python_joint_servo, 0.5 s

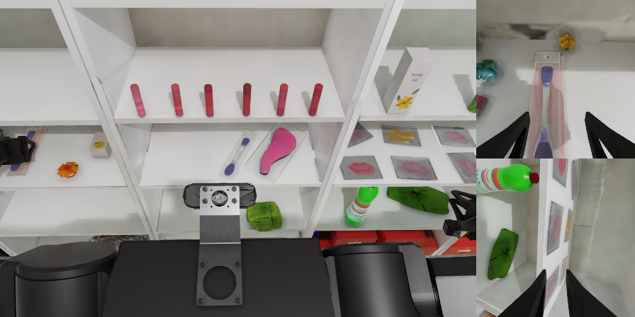R joints -18 109 82 -101 -5 -43 -19, 283 -556 60, 91 19 -38, 37 8 92, 21. L joints 41 -84 -55 87 88 3 -24, 465 559 51, 79 2 -61, 4 -100 1, 60. Camera -144 -15 715, 65 -2 -76, -2 -100 1
right.servo_j([-0.307, 1.910, 1.433, -1.758, -0.087, -0.742, -0.326])
right.gripper.move(0.021)
left.servo_j([0.722, -1.464, -0.962, 1.515, 1.528, 0.061, -0.416])
left.gripper.move(0.060)

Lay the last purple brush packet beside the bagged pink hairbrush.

right.gripper.move(0.022)
left.servo_j([0.741, -1.438, -0.955, 1.464, 1.507, 0.047, -0.435])
left.gripper.move(0.061)
